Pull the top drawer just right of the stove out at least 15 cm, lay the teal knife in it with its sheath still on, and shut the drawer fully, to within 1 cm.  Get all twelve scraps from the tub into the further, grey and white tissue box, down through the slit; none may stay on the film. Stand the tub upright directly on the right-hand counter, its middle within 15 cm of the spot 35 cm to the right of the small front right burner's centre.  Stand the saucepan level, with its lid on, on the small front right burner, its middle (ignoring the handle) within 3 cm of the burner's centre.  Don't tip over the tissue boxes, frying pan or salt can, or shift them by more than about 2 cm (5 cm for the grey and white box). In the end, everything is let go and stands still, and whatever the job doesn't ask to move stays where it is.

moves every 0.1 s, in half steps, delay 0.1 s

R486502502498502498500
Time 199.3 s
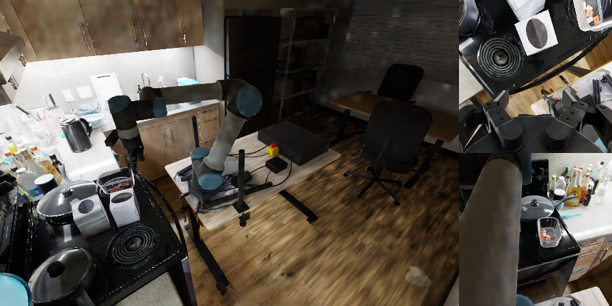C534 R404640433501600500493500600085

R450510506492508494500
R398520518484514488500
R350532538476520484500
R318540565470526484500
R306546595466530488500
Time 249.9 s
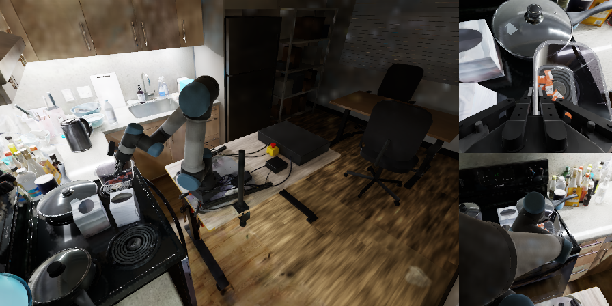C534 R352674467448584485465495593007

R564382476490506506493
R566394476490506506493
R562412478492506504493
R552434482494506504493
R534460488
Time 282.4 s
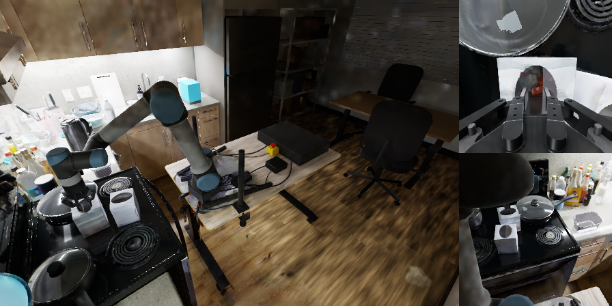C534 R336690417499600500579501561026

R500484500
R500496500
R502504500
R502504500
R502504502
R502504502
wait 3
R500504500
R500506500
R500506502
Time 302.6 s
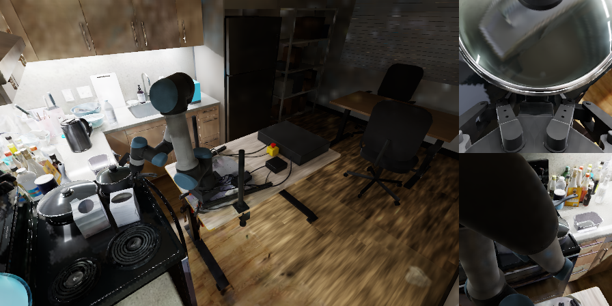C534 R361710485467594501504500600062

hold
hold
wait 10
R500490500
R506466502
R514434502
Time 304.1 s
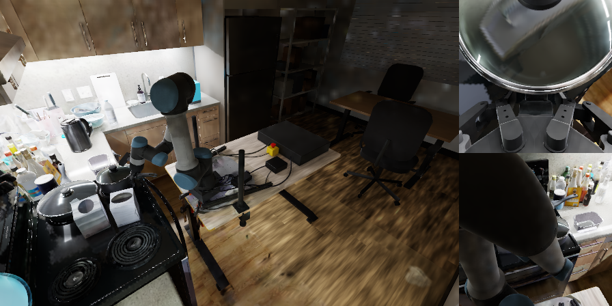C534 R361708485468595501504501600062

R522410502
R528404498
R530416498
R524442498
R510472500
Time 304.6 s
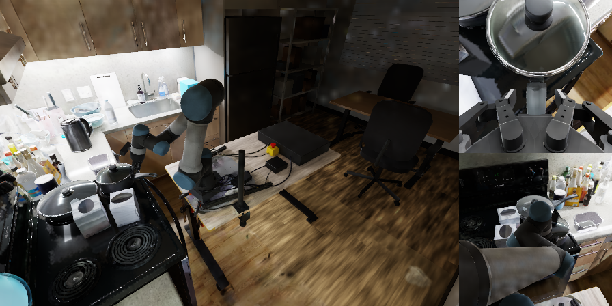C534 R368690485467595501504501600062

R500490500
R496498500
R496496500
R496498500
R498498500
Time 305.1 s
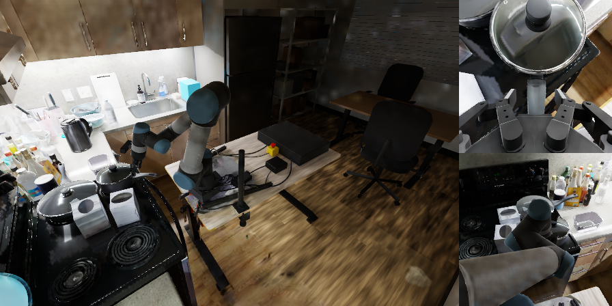C534 R368689485467594501504501600062

hold
hold
hold
hold
hold
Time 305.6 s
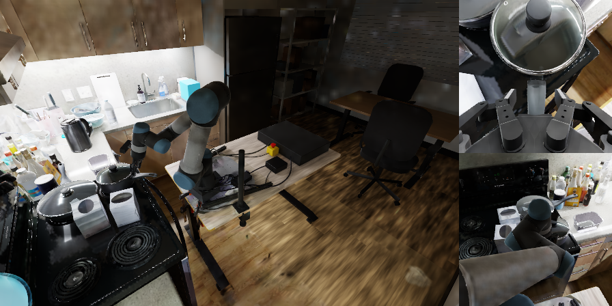C534 R368688485467594501504501600062

hold
hold
hold
hold
hold
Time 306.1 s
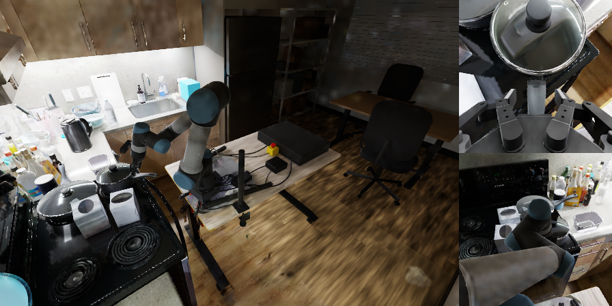C534 R368688485467594501504501600062

done
